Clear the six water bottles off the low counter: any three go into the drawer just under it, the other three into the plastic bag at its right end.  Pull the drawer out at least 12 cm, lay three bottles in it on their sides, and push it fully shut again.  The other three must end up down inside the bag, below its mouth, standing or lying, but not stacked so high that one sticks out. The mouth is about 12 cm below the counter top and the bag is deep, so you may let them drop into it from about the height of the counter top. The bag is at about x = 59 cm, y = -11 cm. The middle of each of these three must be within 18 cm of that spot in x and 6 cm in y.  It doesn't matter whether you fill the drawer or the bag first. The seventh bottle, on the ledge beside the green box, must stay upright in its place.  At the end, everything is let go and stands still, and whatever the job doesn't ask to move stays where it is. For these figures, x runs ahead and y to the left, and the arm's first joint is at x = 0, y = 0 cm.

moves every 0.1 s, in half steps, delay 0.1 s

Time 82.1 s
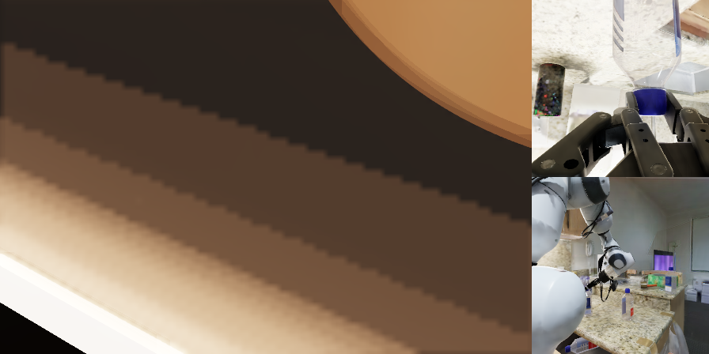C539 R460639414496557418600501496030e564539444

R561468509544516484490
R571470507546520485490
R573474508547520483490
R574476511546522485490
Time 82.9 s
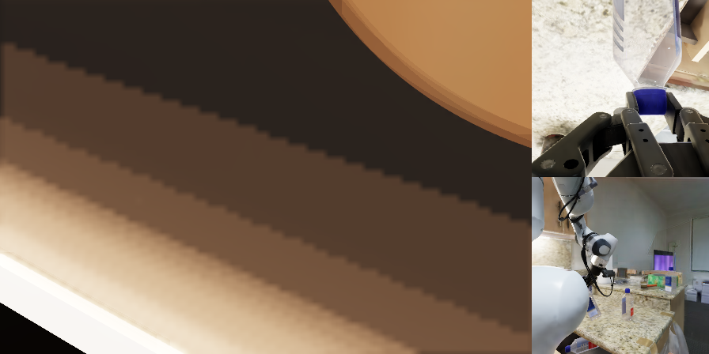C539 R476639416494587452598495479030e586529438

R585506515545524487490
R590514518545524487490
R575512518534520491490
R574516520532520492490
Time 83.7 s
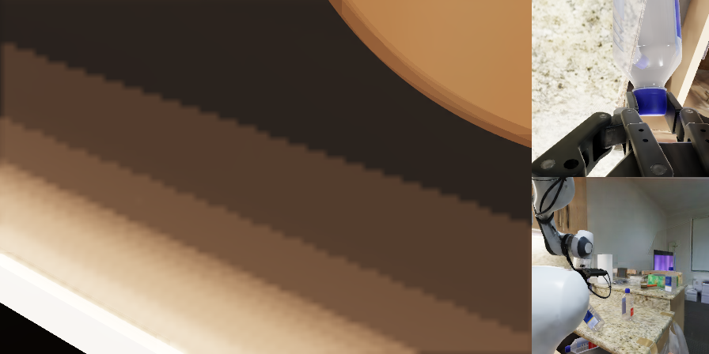C539 R501649418500599490593496463030e604527436

R582528527536522494490
R575530529537522495490
R563530530535520496490
R551526529532520497490
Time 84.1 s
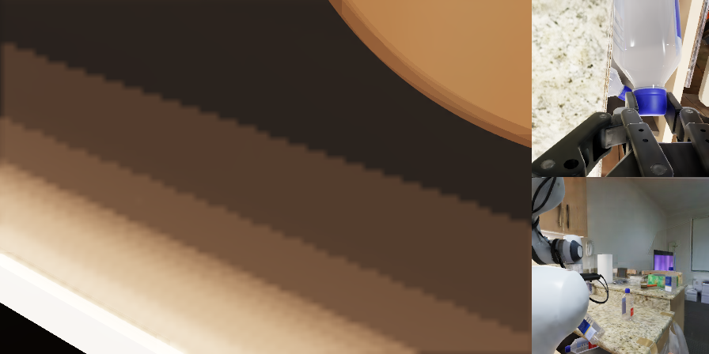C539 R513657419504600506590498457030e608527434

R538520528527518499490
R520506524520516500490
R506506522517514501490
R495506522517512501490
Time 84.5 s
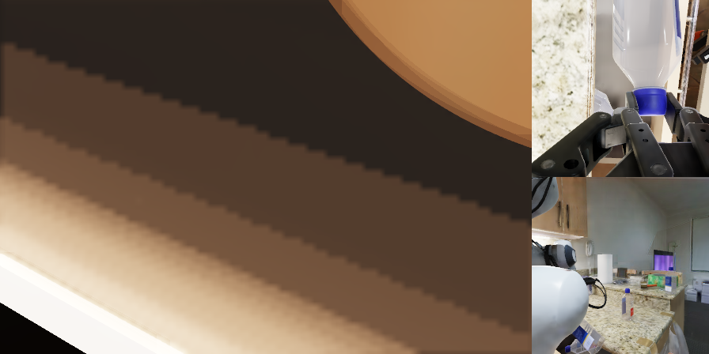C539 R520662421507599514588501453030e608527432

R489508519515512500490
R486510516515512500490
R485512513513512499490
R484514512514512498490
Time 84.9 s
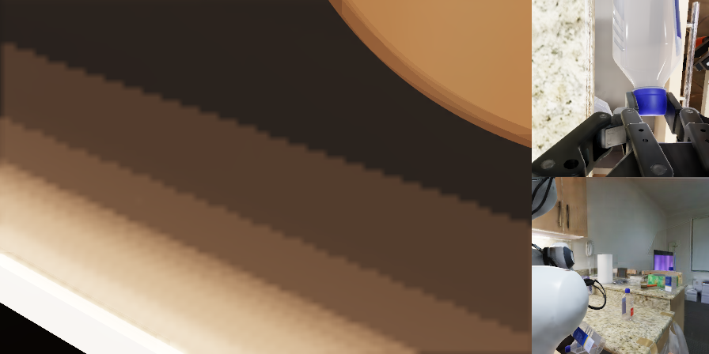C539 R521664421507598519588504452030e607527432

R484514512512512497490
R479510513512512499490
R477502512509510500490
R474494510506510501490
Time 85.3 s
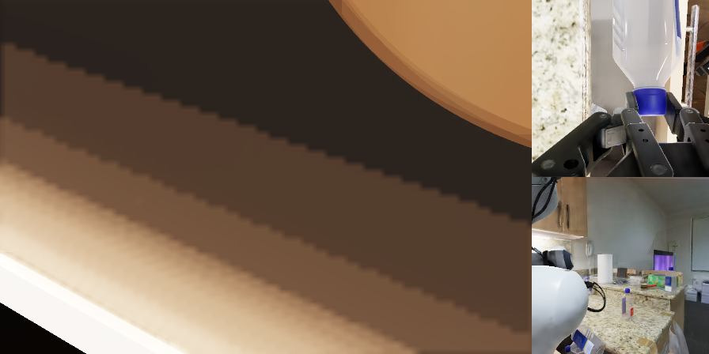C539 R522668422508597522587504451030e604527431

R474490510506508501490
R474488510506508501490
R474488510506508501490
R479490508505508498490
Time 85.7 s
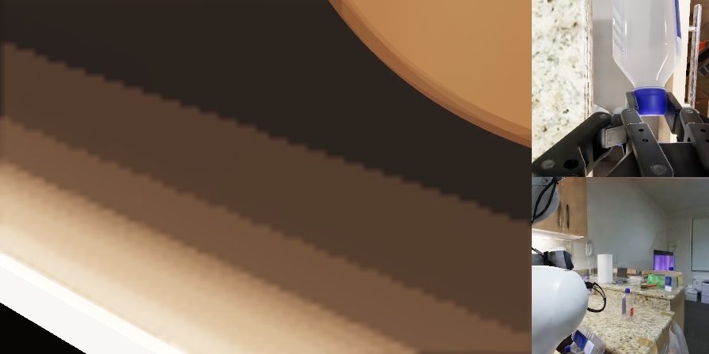C539 R520667422507597523586506450030e603527431

R489494506505506498490
R498496504503504497490
hold
R506498501
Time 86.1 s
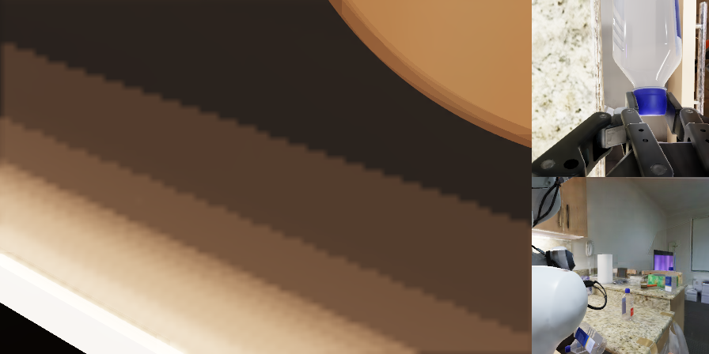C539 R518667423508597524585506447030e601527431

R504498502
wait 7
R502508501
R502518501
R503548499
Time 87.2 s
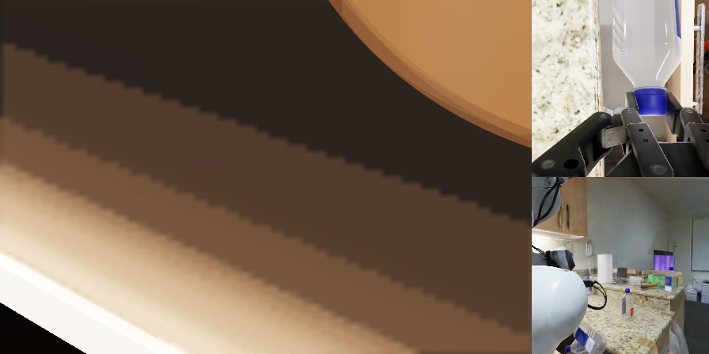C539 R518667423509597525585506448030e599527431

R505578498500498500490
R504604495
R503618493
R502598490494498499490
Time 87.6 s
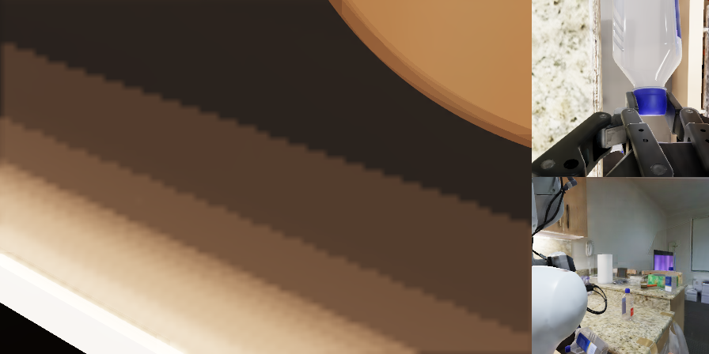C539 R519676424508596528586508449030e592528432

R504598486495490498490
R502598486494482499490
R498576486496484500490
R499572487493476495490
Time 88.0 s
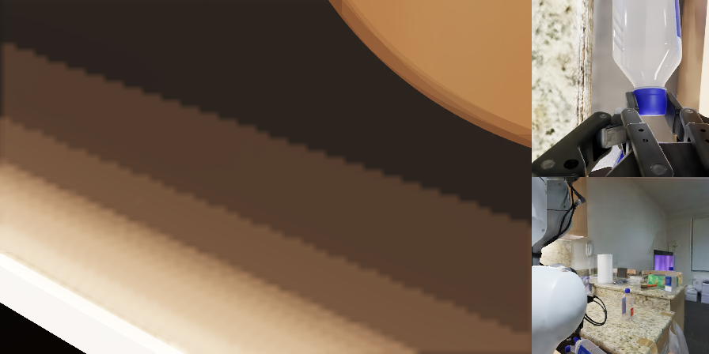C539 R520688424506596528589507456030e580531433

R498566486495468491490
R496552485495460487490
R498540486495456481490
R496530485496452479490
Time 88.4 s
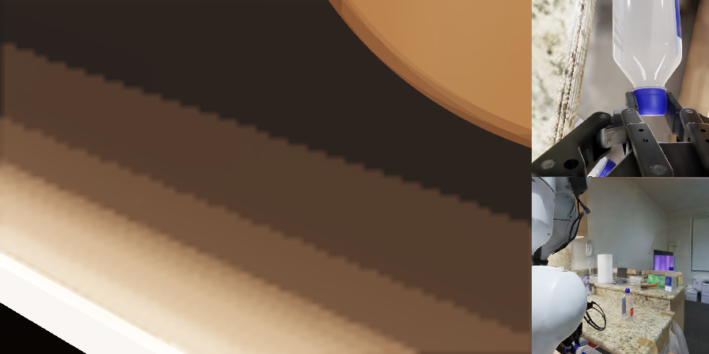C539 R521694424507595530596502471030e572534434

R497524488500450476490
R498522490503448477490
R498522490505448478490
R494524493507448479490
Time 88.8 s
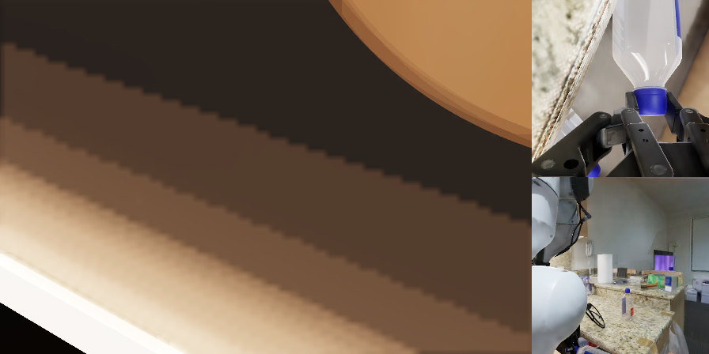C539 R520696424509594533600493495030e568536434

R493526495508448482490
R489528495510448487490
R488530497510448493490
R485532500508448501490
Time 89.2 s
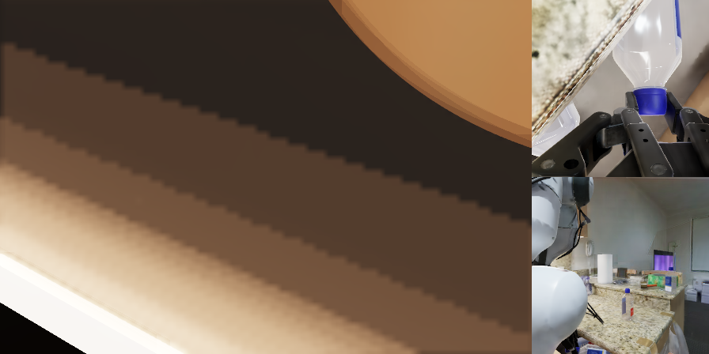C539 R518698424504591541597487519030e565538433

R486530502507452505490
R492526499504466506490
R494526493499472508490
R498526490496474509490
